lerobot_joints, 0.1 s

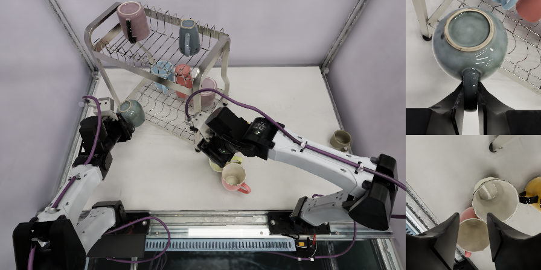R joints 57 81 71 -47 0 -1, 184 -25 178, 31 46 -83, 84 -54 2, 39. L joints 4 57 25 8 10 -8, 323 294 144, 91 -11 -39, -3 -98 20, 15. Camera -126 2 848, 50 2 -87, 0 -100 -2
{"right_j1.pos": 57.1, "right_j2.pos": 81.0, "right_j3.pos": 70.6, "right_j4.pos": -46.7, "right_j5.pos": 0.0, "right_j6.pos": -0.8, "right_grip.pos": 43, "left_j1.pos": 3.6, "left_j2.pos": 56.6, "left_j3.pos": 25.0, "left_j4.pos": 7.5, "left_j5.pos": 9.7, "left_j6.pos": -8.4, "left_grip.pos": 16}

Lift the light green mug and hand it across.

{"right_j1.pos": 57.4, "right_j2.pos": 81.2, "right_j3.pos": 70.2, "right_j4.pos": -47.6, "right_j5.pos": 0.7, "right_j6.pos": -0.5, "right_grip.pos": 44, "left_j1.pos": 3.3, "left_j2.pos": 56.3, "left_j3.pos": 27.3, "left_j4.pos": 7.1, "left_j5.pos": 10.2, "left_j6.pos": -7.3, "left_grip.pos": 0}
